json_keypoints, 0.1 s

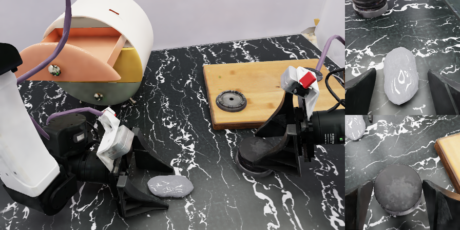R 246 -173 56, 36 88 -32, 92 -39 -2, 70. L 209 21 18, -18 -98 -9, -98 18 2, 74. Camera -49 4 433, 73 -3 -68, -10 -99 -6
{"right": {"points": [202.4, -277.9, 95.0, 204.2, -155.5, 57.2, 287.1, -190.1, 55.6]}, "left": {"points": [230.5, 138.4, 28.9, 162.2, 29.4, 18.9, 255.0, 12.4, 17.1]}}

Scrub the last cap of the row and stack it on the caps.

{"right": {"points": [201.3, -277.9, 93.0, 194.4, -151.8, 55.5, 294.7, -193.9, 53.3]}, "left": {"points": [231.4, 137.6, 29.9, 163.5, 28.6, 19.6, 255.7, 11.6, 18.5]}}
